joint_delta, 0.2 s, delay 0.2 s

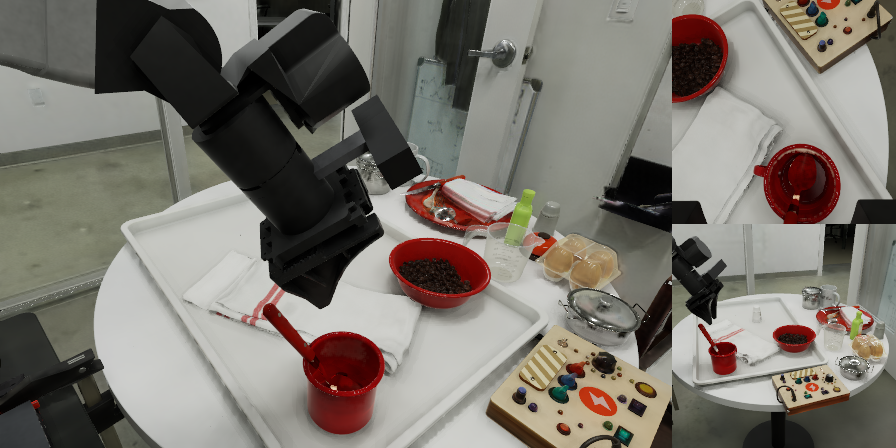R joints -26 81 67 -41 -1 13, 308 -132 187, 53 -22 -82, -57 -81 -15, 29. Camera 83 -366 449, 63 59 -50, 70 -71 4

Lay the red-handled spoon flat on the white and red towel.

R545615657224556635499
